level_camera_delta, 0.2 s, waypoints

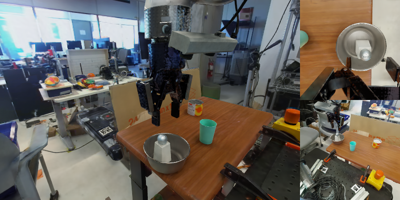R 35 158 307, 0 100 -1, -78 -1 -62, 59. Camera 291, -1 34 94, 100 2 0

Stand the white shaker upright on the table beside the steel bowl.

R495500505503500501499
